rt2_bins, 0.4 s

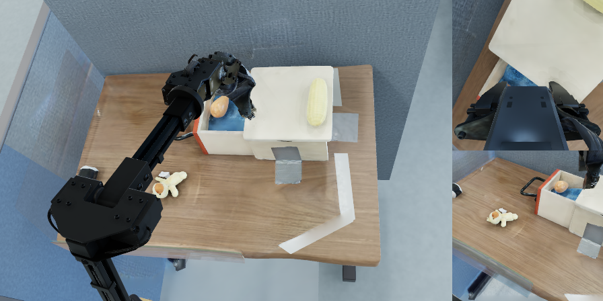R 415 -76 138, 35 -6 -94, -79 -56 -26, 51. Camera 12 -250 767, 42 26 -87, 15 -97 -21

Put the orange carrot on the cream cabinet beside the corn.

0 132 153 113 135 126 100 16
